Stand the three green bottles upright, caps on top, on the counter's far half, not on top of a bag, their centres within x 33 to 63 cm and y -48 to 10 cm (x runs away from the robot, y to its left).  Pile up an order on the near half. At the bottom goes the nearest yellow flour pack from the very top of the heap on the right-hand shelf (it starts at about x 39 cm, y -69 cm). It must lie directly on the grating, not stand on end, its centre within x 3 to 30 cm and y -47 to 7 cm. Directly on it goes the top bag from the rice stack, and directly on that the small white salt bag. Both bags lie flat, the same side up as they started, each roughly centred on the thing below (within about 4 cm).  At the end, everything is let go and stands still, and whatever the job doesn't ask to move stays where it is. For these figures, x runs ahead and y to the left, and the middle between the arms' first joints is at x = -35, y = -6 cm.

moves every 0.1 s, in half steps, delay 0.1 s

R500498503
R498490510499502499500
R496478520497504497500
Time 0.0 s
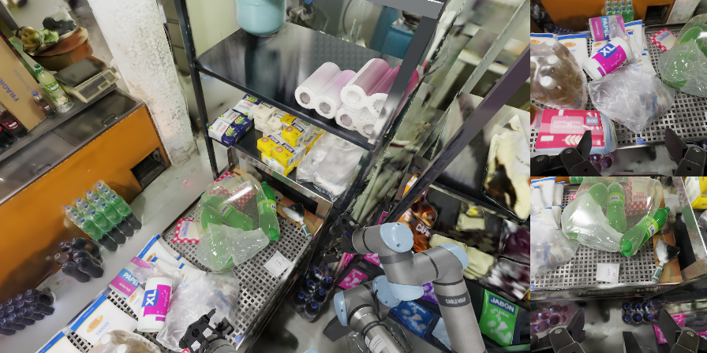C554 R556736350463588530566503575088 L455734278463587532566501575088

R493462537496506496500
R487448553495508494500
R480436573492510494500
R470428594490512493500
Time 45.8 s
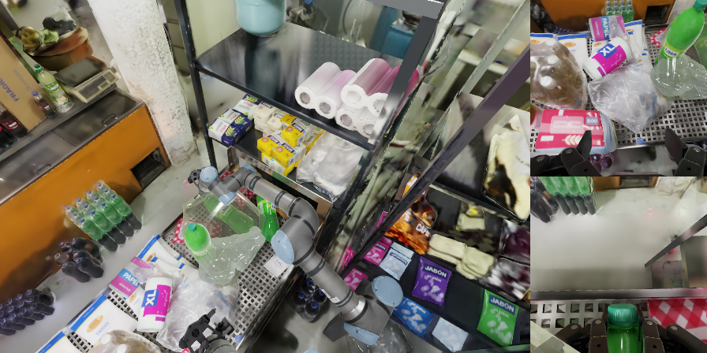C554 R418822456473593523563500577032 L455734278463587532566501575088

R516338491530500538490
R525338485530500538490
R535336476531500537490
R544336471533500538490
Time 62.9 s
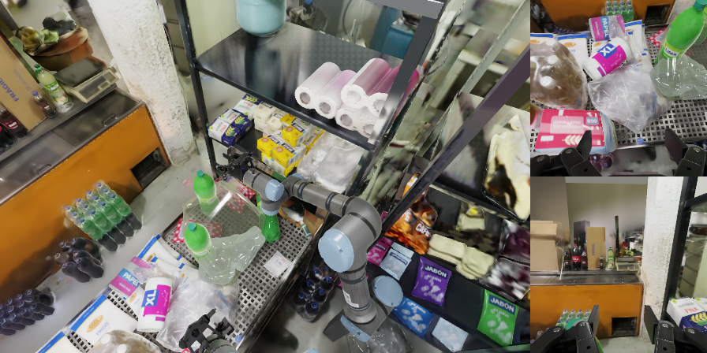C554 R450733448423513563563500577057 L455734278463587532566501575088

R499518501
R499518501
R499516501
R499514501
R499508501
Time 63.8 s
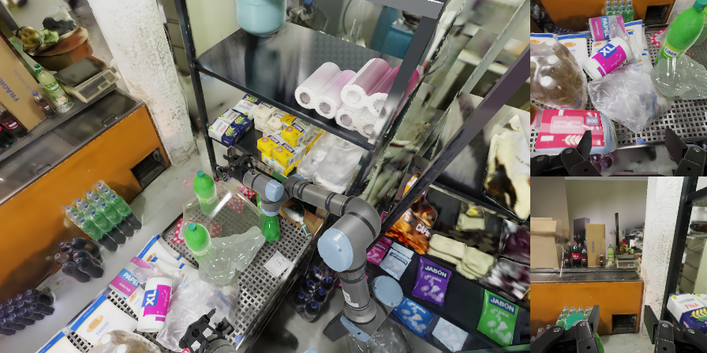C554 R450736449423515563563500577057 L455734278463587532566501575088

R500496500
R500496500
R500496500
R500496500
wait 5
R500504503499500499500
R501520513493504495500
R502542528485510492500
R505572547472516488500
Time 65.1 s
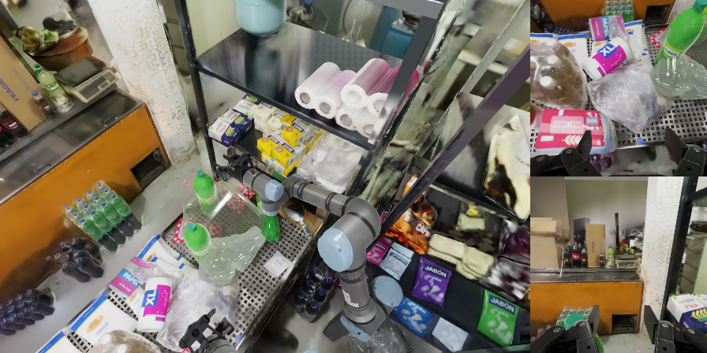C554 R450736449423515563563500577057 L455734278463587532566501575088

R512604563461524482500
R520634574453530476500
R531658580446538471500
R546680582440544465500
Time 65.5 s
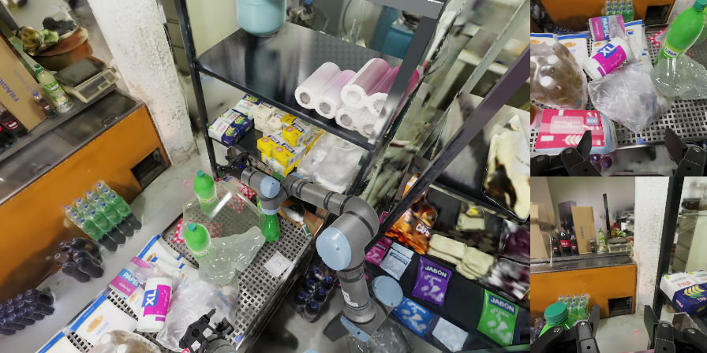C554 R451746456431529566570507571057 L455734278463587532566501575088

R561694577438550459500
R578702569438554454500
R594704554440556450500
R609698541441558445500
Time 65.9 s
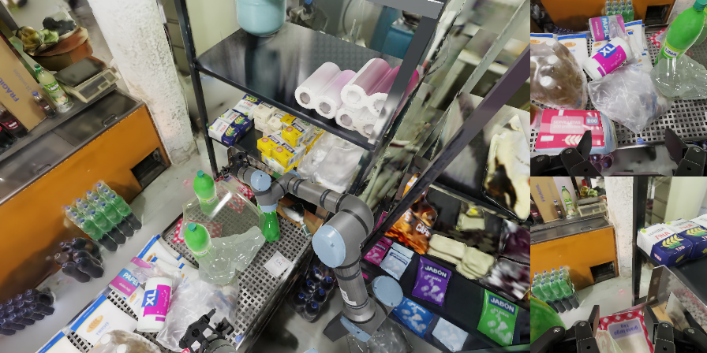C554 R457769466451556567584510553057 L455734278463587532566501575088

R622686526447558443500
R631670512453556440500
R634650501457552439500
R633628491464548441500
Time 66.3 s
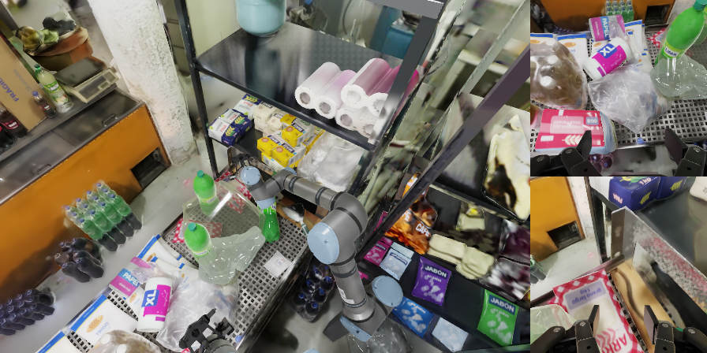C554 R469789470478577560594501533057 L455734278463587532566501575088

R628604485470542444500
R617582482474536448500
R601562483479530454500
R583546483484522463500
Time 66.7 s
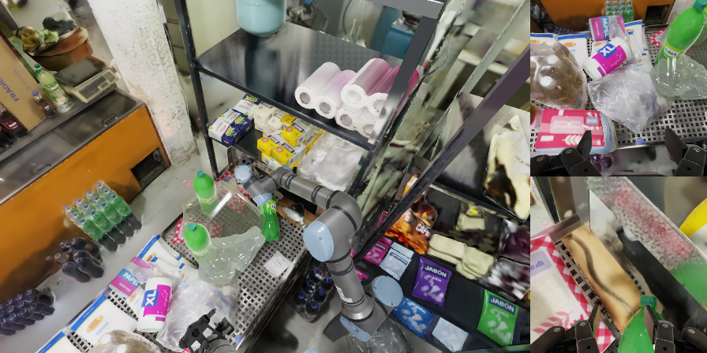C554 R486805468512587548597479514057 L455734278463587532566501575088

R560532488490516471500
R539520492494510481500
R523512495496506490500
R511508498497504494500
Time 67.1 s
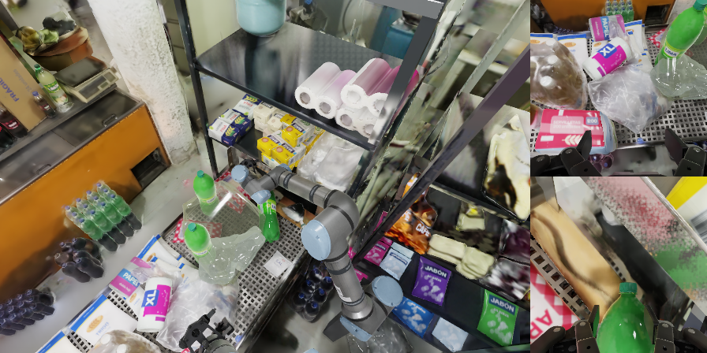C554 R494809467526587542594467508057 L455734278463587532566501575088

R506506497
R504504499
R503504500
hold
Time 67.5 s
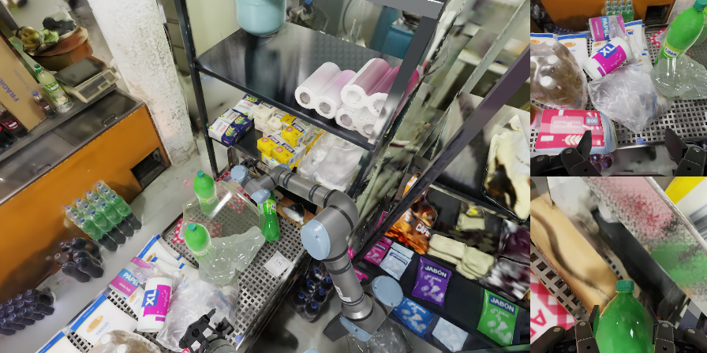C554 R495809467528587541594466507057 L455734278463587532566501575088

hold
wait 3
R503504503501498501500
R504510507503498503500
R511520512503498506494
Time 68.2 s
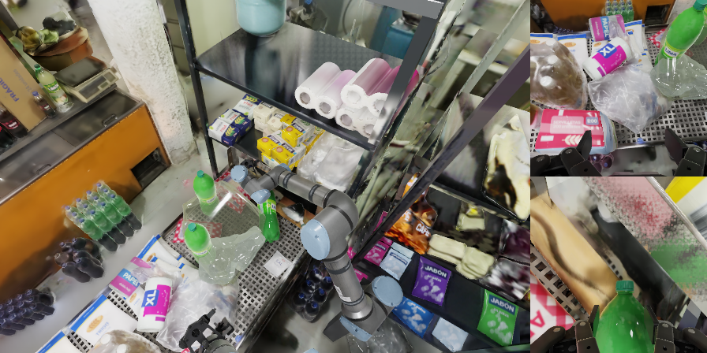C554 R495810467529587541594466507057 L455734278463587532566501575088

R514528515504498507494
R518532519504498510494
R516530518504498510490
R518532519504498510494
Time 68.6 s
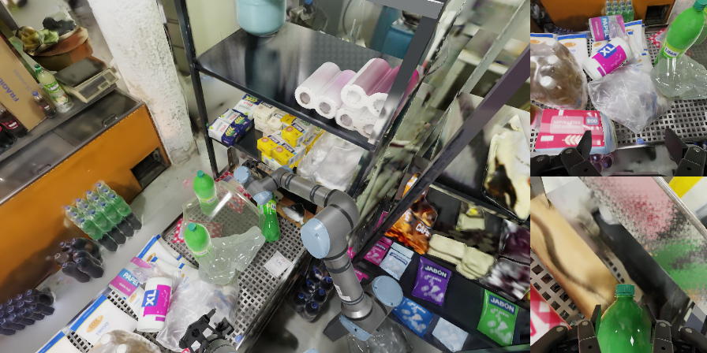C554 R497813469526587543595468507052 L455734278463587532566501575088

R516530518505498509500
R516530518505498509500
R516530518505498509500
R515530516504498507500
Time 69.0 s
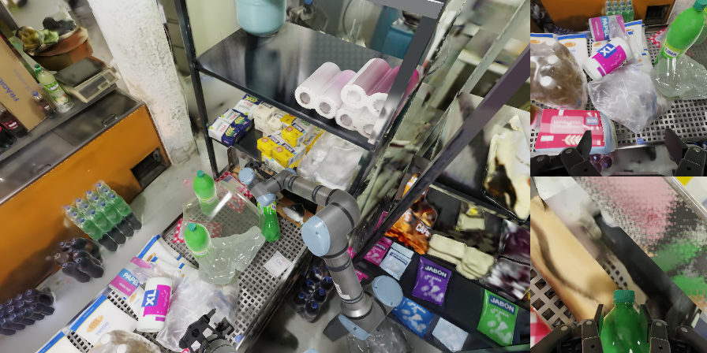C554 R499816471522587545596472507047 L455734278463587532566501575088

R511524512
R510522510
R508522509
R507522507
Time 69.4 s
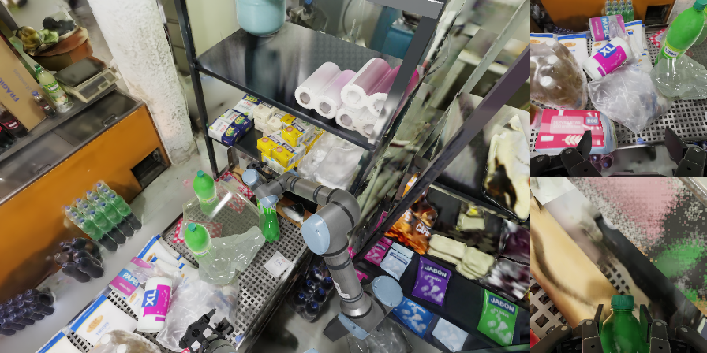C554 R500819473520586546596474507047 L455734278463587532566501575088

R507522507500500503500
R507520507
R505518506
R505518506
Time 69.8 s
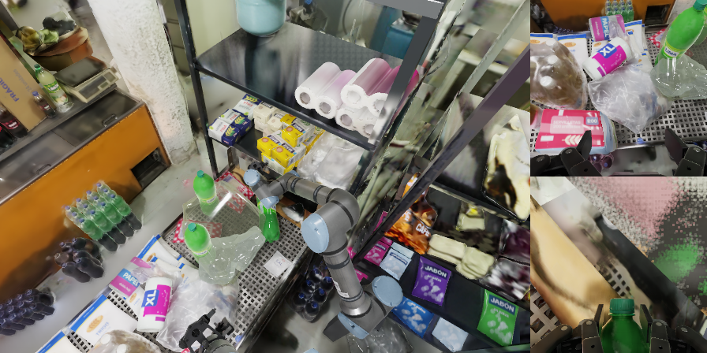C554 R501821474519586547597475507047 L455734278463587532566501575088

R504514504
R504514504
R503512503
R503512503
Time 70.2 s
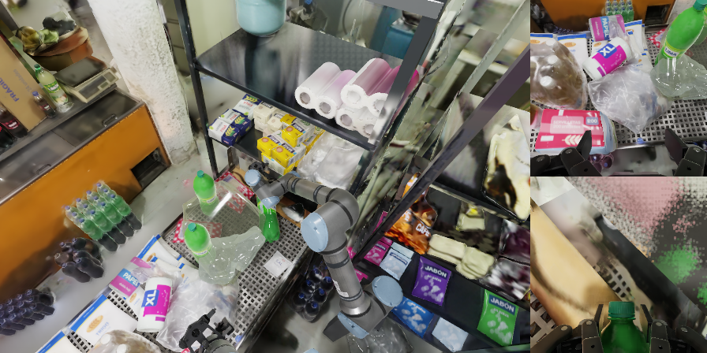C554 R501823475518587547597476507047 L455734278463587532566501575088

R503512503
R503512503
R503510503
R501510501
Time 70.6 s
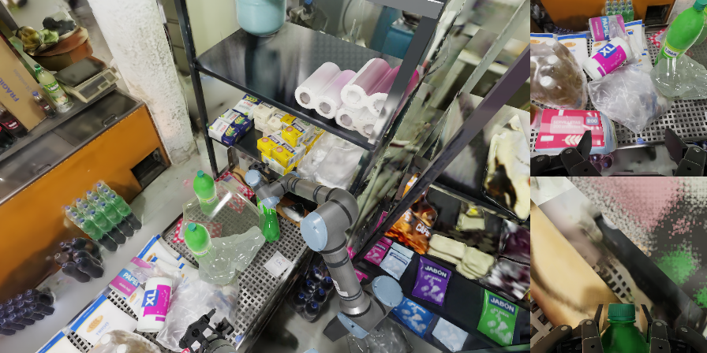C554 R502824476518587547597476507047 L455734278463587532566501575088

R501510501
R501508501
R501508501
R501508501
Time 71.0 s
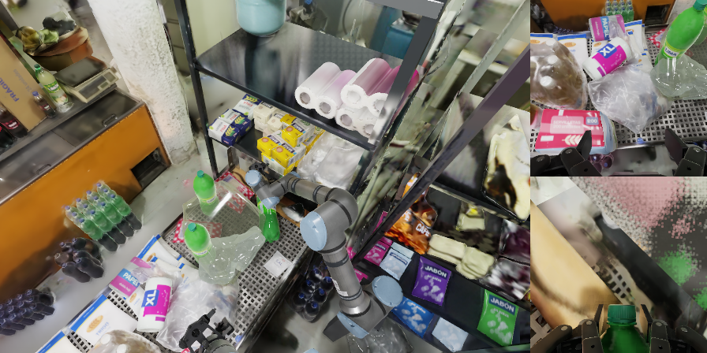C554 R502825476518587547597476507047 L455734278463587532566501575088

R501508504
R501510504
R501508504
R500506503
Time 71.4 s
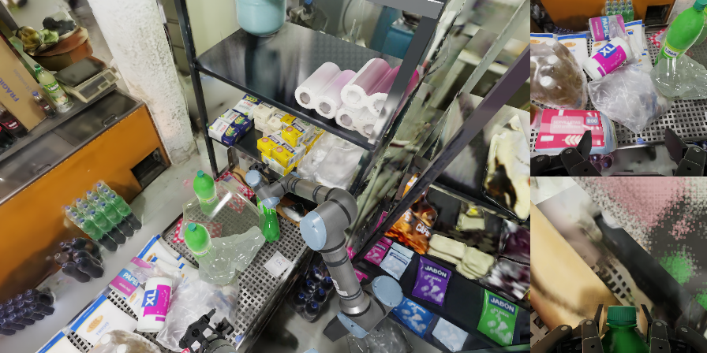C554 R502826477518587546597476507047 L455734278463587532566501575088

R500504500
hold
R500502500500500500460
R500500500500500500460
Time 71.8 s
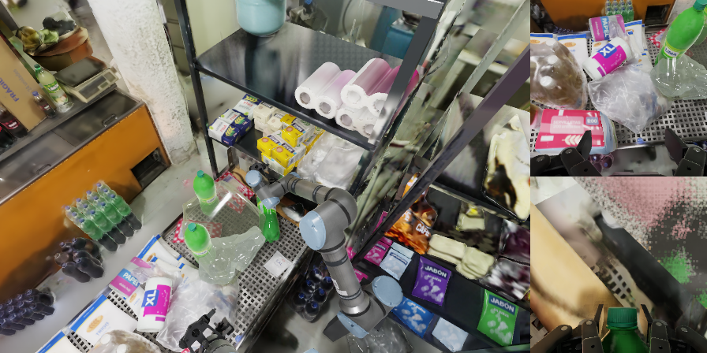C554 R502827477518587546597476507047 L455734278463587532566501575088

R500500500500500500460
hold
R500502497500500500464
R500502497500500500470
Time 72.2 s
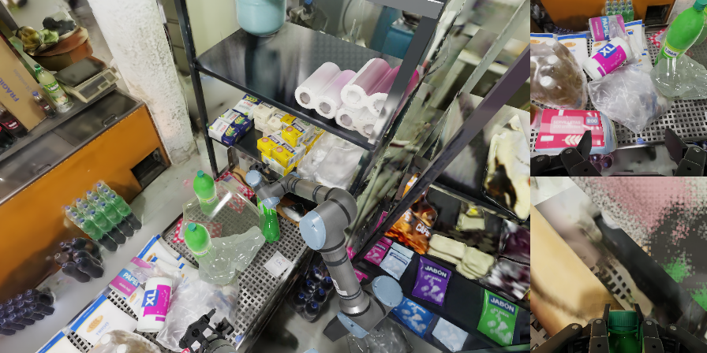C554 R502827477518587547597476507031 L455734278463587532566501575088

R500502497500500500470
R500502497500500500470
R500500497
hold
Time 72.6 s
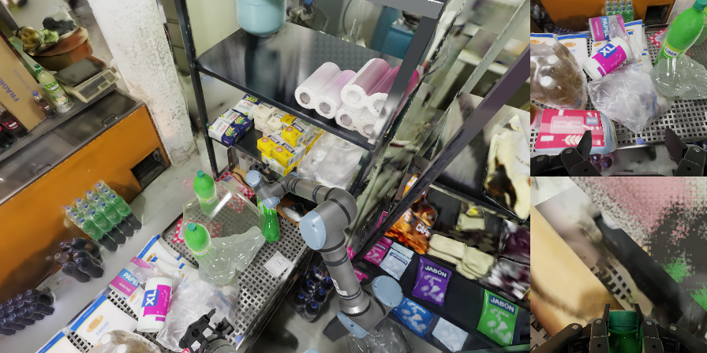C554 R502827477518586547597476507031 L455734278463587532566501575088

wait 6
R490494498501498501490
R482488498503496503490
R461466496507492505490
R441446492511488509490
R434412490518484513490
R431380490525480518490
R443358485530476521490
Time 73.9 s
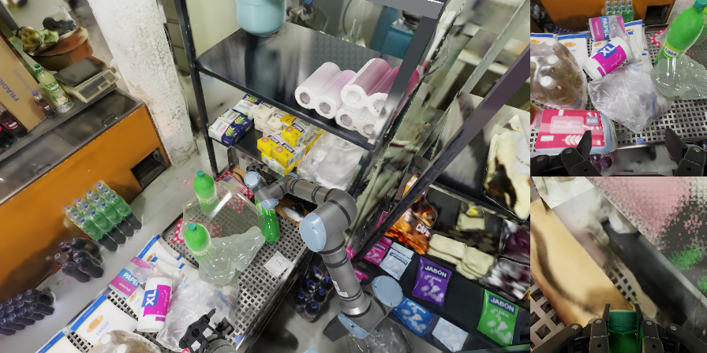C554 R498824476515586549597477510031 L455734278463587532566501575088

R456348479532474522490
R469344469533472524490
R477342461534472525490
R485342448534472525490
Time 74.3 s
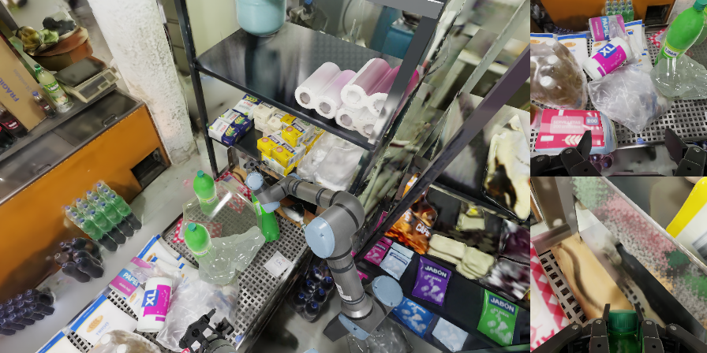C554 R491806474500579561597485519031 L455734278463587532566501575088

R490342439534472525490
R496344428534470525490
R499346419534470525490
R502354408536470524490
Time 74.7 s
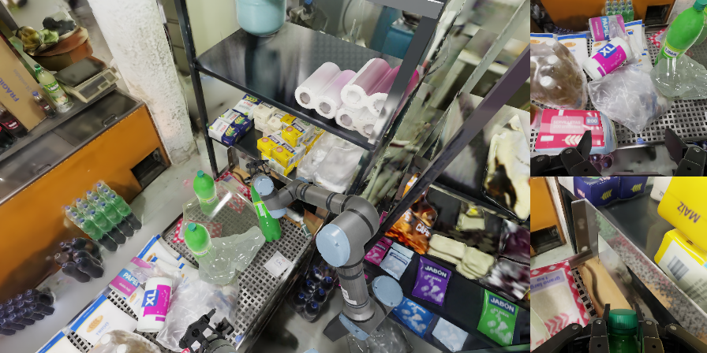C554 R489789467485569570595492529031 L455734278463587532566501575088

R505360400536472524490
R510370390536472524490
R513378382534472525490
R514400397529476522490
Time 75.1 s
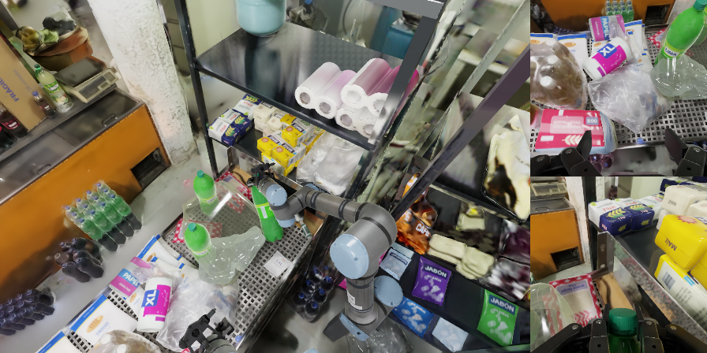C554 R490773455469557576592497540031 L455734278463587532566501575088

R513422414523480516490
R512440431518484513490
R511452444515488510490
R509458451514490509490
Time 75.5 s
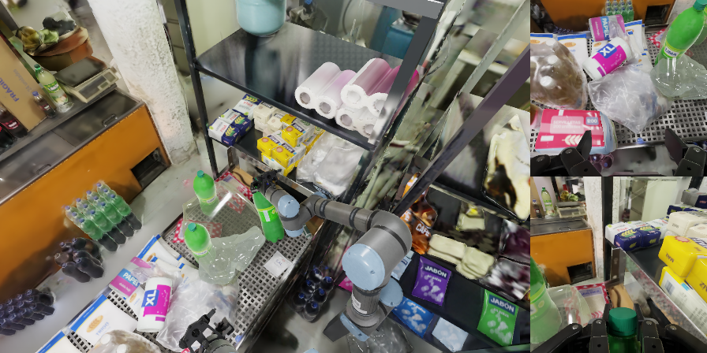C554 R491764444458547578588499547031 L455734278463587532566501575088

R509462454514490509490
R507466461511492509490
R507468461511492509490
R509470459511492509490
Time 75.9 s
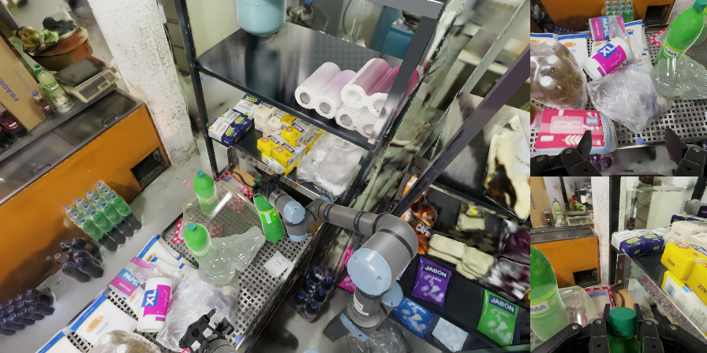C554 R492761439454542578586500551031 L455734278463587532566501575088

R509470456511492509490
R510470455512490508490
R509470454514490509490
R509470454514490509490
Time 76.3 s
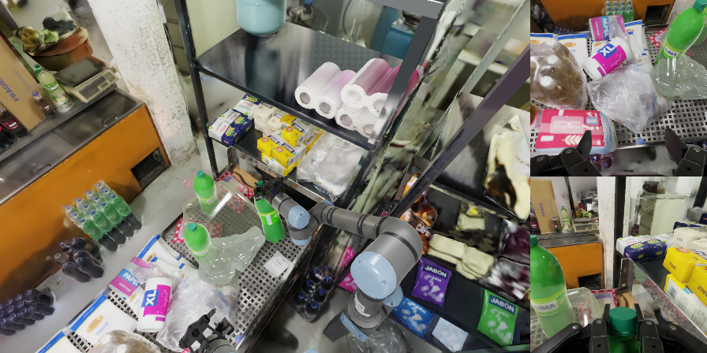C554 R493758434450537578584500554031 L455734278463587532566501575088

R507474463510492507490
R507476463510492507490
R509478462510492507490
R511478459511492509490
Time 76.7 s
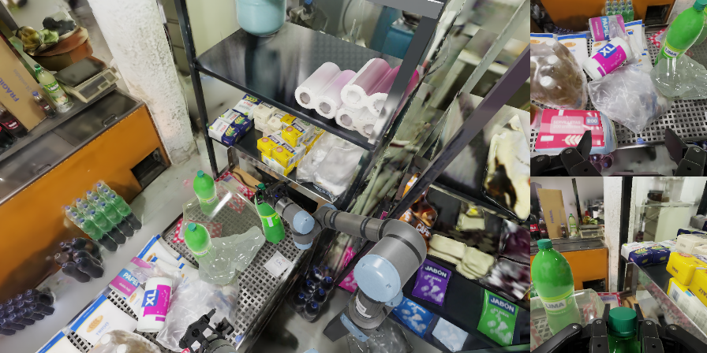C554 R494756429446532578582500557031 L455734278463587532566501575088

R512478457511492509490
R513478455512492510490
R512478457511492509490
R513480455511492509490
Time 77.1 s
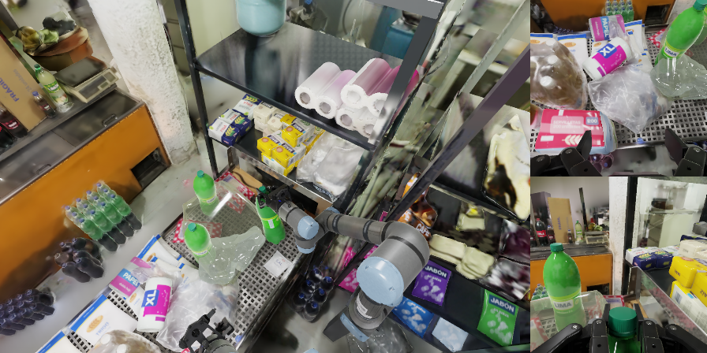C554 R495755424442528577580500560031 L455734278463587532566501575088

R513480455512492508490
R514480454512492508490
R514480454512490508490
R513482461510492507490
